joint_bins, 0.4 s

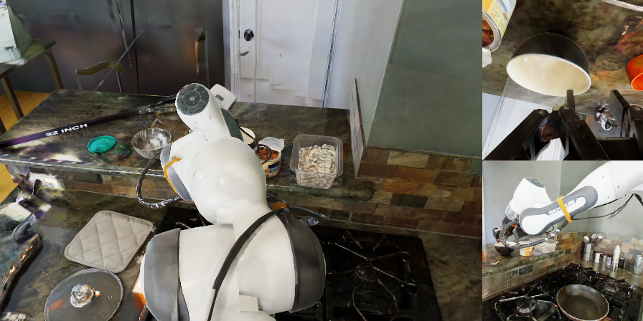R joints 13 29 4 -84 -27 156 19, 828 228 278, 70 4 -71, -22 96 -17, 40. Camera -46 -3 882, 78 14 -61, 18 -98 0

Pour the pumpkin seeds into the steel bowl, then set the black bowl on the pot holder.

129 128 127 128 129 128 128 116
